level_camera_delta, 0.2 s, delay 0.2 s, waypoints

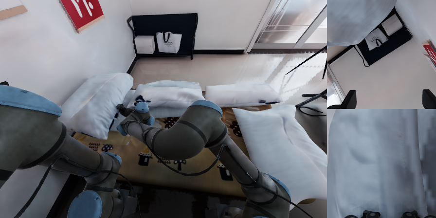R -398 642 547, -89 -1 45, -1 100 0, 22. L -682 308 393, 28 21 94, -78 -51 35, 88. Camera 907, -4 78 63, 100 5 0

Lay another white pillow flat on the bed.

R605399455499520496478 L500500500500499500500
